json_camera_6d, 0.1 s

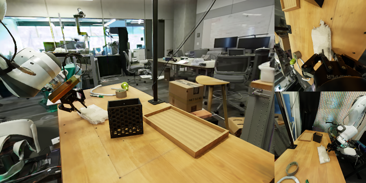R -286 89 735, 45 69 57, -65 69 -33, 36. Camera 356, -5 -95 -31
{"arm": {"position": [-0.286, 0.089, 0.735], "rotation": [0.618, 0.224, -0.753, -0.648, 0.688, -0.327], "gripper": 0.036}}

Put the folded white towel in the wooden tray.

{"arm": {"position": [-0.295, 0.067, 0.735], "rotation": [0.392, 0.333, -0.858, -0.814, 0.559, -0.155], "gripper": 0.043}}
